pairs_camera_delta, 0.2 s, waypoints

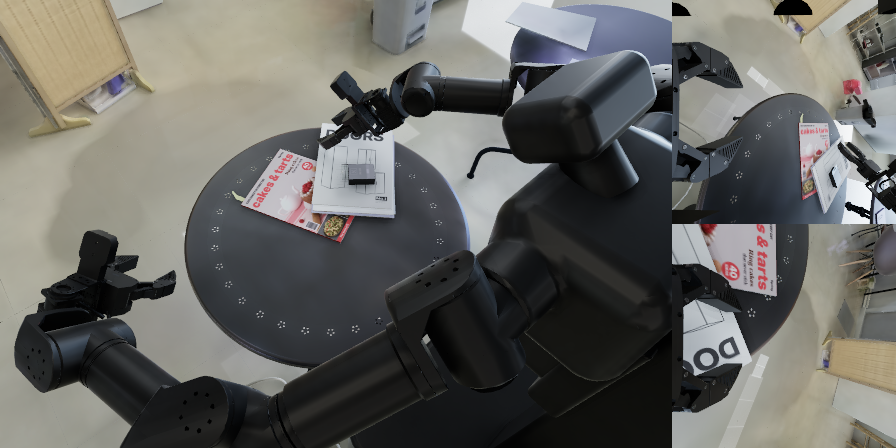R -24 -253 1330, -58 11 81, 47 -77 44, 80. L -366 91 962, 16 -16 97, 93 36 -9, 76. Camera 981, 0 -57 -82

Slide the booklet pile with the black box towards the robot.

R: position x=+28 y=-18 z=+4 rotation rx=-5.0 ry=-6.2 rz=-3.6 grip=-1 | L: position x=+0 y=+0 z=+0 rotation rx=+0.0 ry=+0.0 rz=-0.1 grip=-1
